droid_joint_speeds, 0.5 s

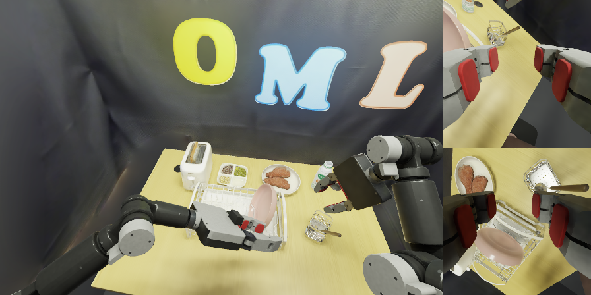R joints -56 105 -89 86 -9 -100 -106, 544 -393 251, 33 10 -94, -90 -26 -35, 63. L joints -103 -105 145 -89 -26 58 -3, 375 -146 305, 12 -81 -57, -83 -39 39, 64. Torso joints 265. Base. Head 0 43. Camera 75 2 954, 74 0 -68, 0 -100 0

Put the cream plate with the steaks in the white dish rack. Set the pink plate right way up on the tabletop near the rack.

[0.00, 0.00, 0.00, 0.00, 0.00, 0.00, 0.00, 0.40, 0.00, 0.00, 0.00, 0.00, 0.00, 0.00, 0.00, 0.40, 0.000, 0.051, -0.001, 0.021, 0.00, 0.00]
